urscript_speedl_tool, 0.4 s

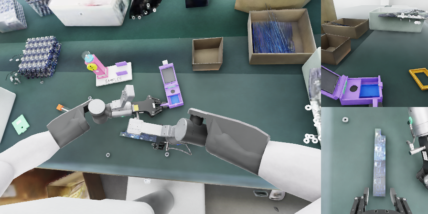R -147 696 132, -53 84 11, 21 0 98, 43. L -120 721 271, 90 41 18, 20 0 -98, 10. Camera 737, -17 92 34, 98 18 0

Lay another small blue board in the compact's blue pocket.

speedl(in_tool([0.001, 0.000, 0.024, 0.00, 0.00, 0.00]), a=5) # right
rq_move(98) # right
speedl(in_tool([0.000, 0.000, 0.000, 0.00, 0.00, 0.00]), a=5) # left
rq_move(255) # left
